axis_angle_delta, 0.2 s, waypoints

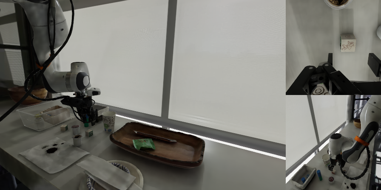R 537 203 80, 13 0 -99, -4 100 -1, 63. Camera 0 -457 445, 84 48 -23, 50 -86 4

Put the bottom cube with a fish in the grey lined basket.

position: -0.7 0.2 -1.2; rotation: 0.16 -0.93 0.34 1.3; gripper: 6.3
